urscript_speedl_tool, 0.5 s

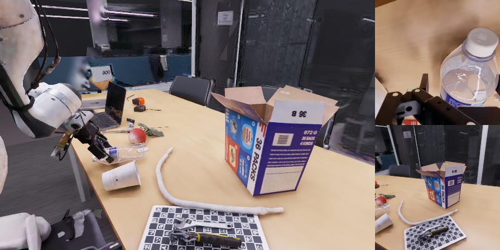R -300 422 690, 55 82 15, -30 3 95, 88. Camera 454, 0 38 92, 100 0 0

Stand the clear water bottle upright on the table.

speedl(in_tool([0.000, 0.000, 0.002, 0.01, 0.00, 0.00]), a=5)
rq_move(116)
